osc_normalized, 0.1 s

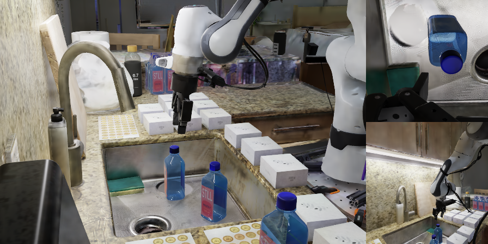R 443 -224 74, 12 -2 -99, 20 98 0, 65. Camera 875 772 459, -39 -87 -32, -91 41 0

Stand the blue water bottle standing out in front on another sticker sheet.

[-0.001, 0.002, 0.000, 0.000, 0.000, 0.000, -0.53]
